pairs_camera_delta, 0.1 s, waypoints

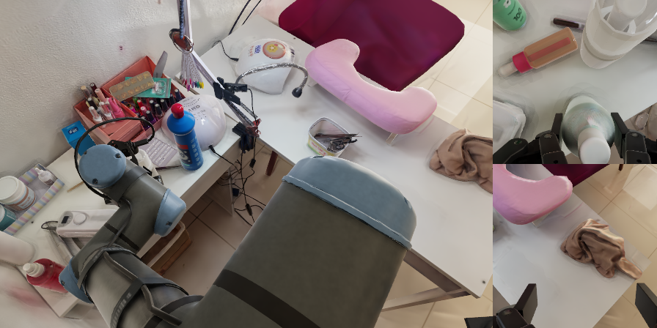R 648 -92 572, -2 4 100, 100 -7 3, 88. L -274 83 849, -9 26 96, 93 -31 17, 47. Camera 867, 0 -49 -87

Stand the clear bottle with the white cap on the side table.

L: position x=+0 y=-12 z=-22 rotation rx=+0.0 ry=+0.0 rz=-0.2 grip=-41
